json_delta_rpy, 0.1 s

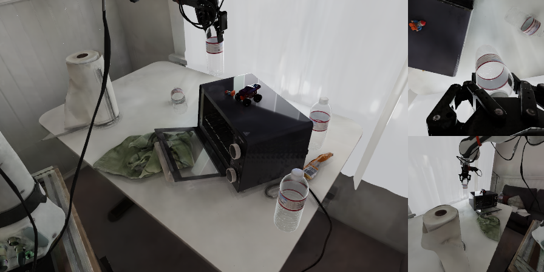R 714 174 327, 14 0 -99, -2 100 0, 62. Camera 155 -573 634, 42 66 -62, 81 -58 -6

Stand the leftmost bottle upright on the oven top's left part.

{"arm": {"position": {"x": 0.6, "y": -14.6, "z": 4.9}, "grip": 0.27}}
